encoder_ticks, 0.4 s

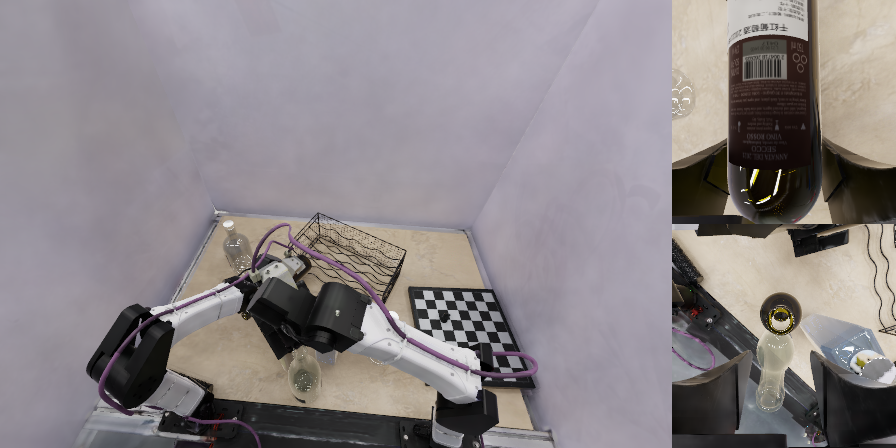R joints 76 103 122 -76 21 25, 135 70 303, 43 41 -80, 71 -71 1, 63. L joints -24 86 49 -14 -8 15, 343 187 82, 62 -12 -78, -49 -83 -26, 74. Camera -94 -27 873, 70 3 -72, 8 -100 3
2916,3222,3437,1185,2283,2334,63,1776,3032,2609,1891,1957,2214,74

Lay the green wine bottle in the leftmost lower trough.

2916,3222,3437,1185,2283,2334,64,1772,3111,2522,2162,1952,2214,33
